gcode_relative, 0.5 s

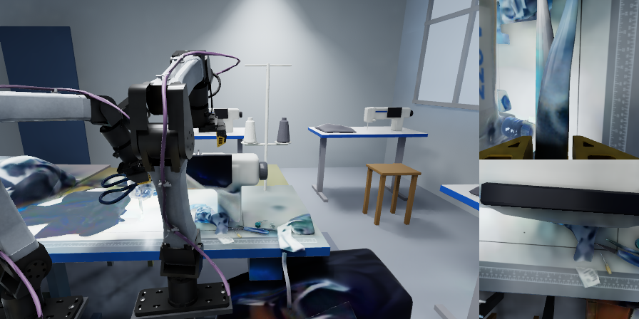R 272 -207 301, 46 -1 -89, -1 -100 1, 93. L 257 -56 209, 39 -33 -86, -90 8 -44, 16. Camera -526 -216 467, 96 -13 -26, -13 -99 0

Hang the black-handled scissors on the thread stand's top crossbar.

T2 G91 G1 X5.5 Y16.3 Z51.8 A-2.8 B-12.2 C-5.9 S1.3
